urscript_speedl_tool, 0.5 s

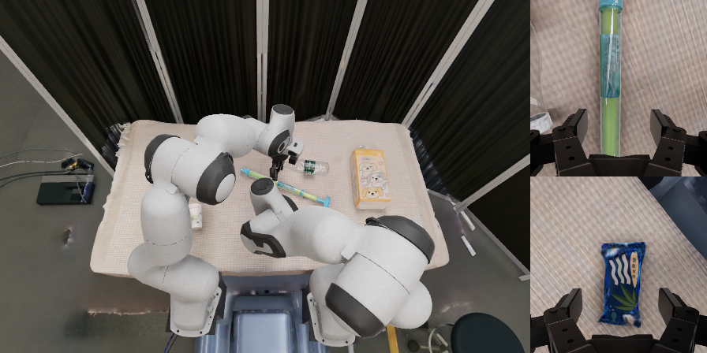R 46 1102 366, 15 98 -10, -61 1 -79, 68. L 62 1097 625, -1 98 -18, -39 -17 -90, 56. Camera 1200, 1 87 48, 100 -1 0

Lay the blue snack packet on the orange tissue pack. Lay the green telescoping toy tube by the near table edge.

speedl(in_tool([-0.008, 0.010, 0.010, -0.01, 0.01, 0.02]), a=5) # right
rq_move(51) # right
speedl(in_tool([0.010, -0.012, 0.007, 0.00, 0.00, 0.00]), a=5) # left
rq_move(87) # left
